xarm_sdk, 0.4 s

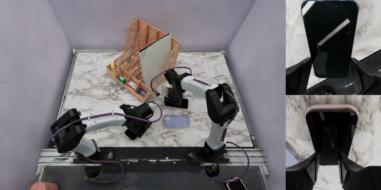R 315 -163 37, 7 7 -99, 98 -17 6, 33. L 135 87 53, 21 -17 -96, -65 -76 0, 72. Camera -168 52 958, 50 -1 -87, 0 -100 1
right.set_servo_cartesian([315.3, -163.0, 36.8, 176.4, -4.5, 80.6])
right.set_gripper_position(327)
left.set_servo_cartesian([135.0, 86.9, 53.4, -179.8, -15.6, -40.8])
left.set_gripper_position(717)

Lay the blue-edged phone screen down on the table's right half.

right.set_servo_cartesian([320.7, -159.7, 13.8, 174.5, -4.2, 79.7])
right.set_gripper_position(322)
left.set_servo_cartesian([136.2, 84.7, 58.4, -180.1, -16.6, -40.7])
left.set_gripper_position(572)
